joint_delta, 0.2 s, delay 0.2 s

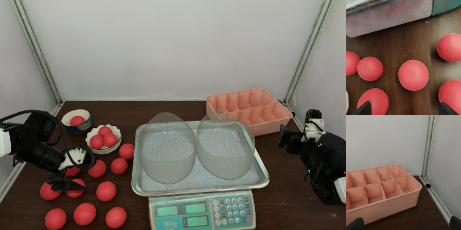R joints 6 78 14 60 14 -1, 365 -404 162, 99 -14 -7, -13 -99 3, 95. L joints -9 73 47 -49 36 85, 225 263 108, 11 -62 -78, -98 8 -20, 77. Camera -162 14 657, 77 -1 -64, -1 -100 0

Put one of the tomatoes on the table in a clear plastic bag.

L285591550400434530499
